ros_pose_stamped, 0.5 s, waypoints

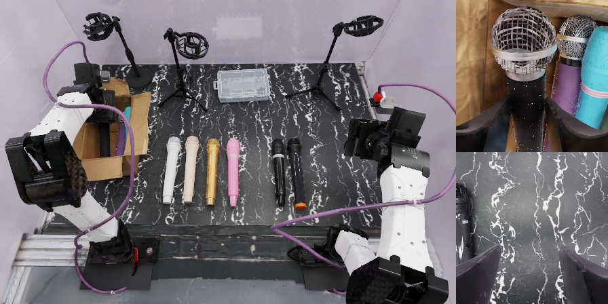R 262 -368 176, 73 -6 -68, -8 -100 -1, 61. L 394 415 116, 48 32 -82, 19 -95 -26, 36. Camera -131 -17 834, 49 2 -87, 1 -100 -2
right_pose: {position: {x: 0.2620, y: -0.3678, z: 0.1763}, orientation: {x: 0.917, y: -0.040, z: 0.397, w: 0.014}}
right_gripper: {position: 0.0614}
left_pose: {position: {x: 0.3944, y: 0.4154, z: 0.1158}, orientation: {x: -0.952, y: -0.058, z: -0.262, w: 0.150}}
left_gripper: {position: 0.0364}

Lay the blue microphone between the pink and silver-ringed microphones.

right_pose: {position: {x: 0.2618, y: -0.3676, z: 0.1761}, orientation: {x: 0.917, y: -0.040, z: 0.396, w: 0.014}}
right_gripper: {position: 0.0615}
left_pose: {position: {x: 0.3971, y: 0.4209, z: 0.0703}, orientation: {x: -0.961, y: -0.050, z: -0.217, w: 0.163}}
left_gripper: {position: 0.0000}
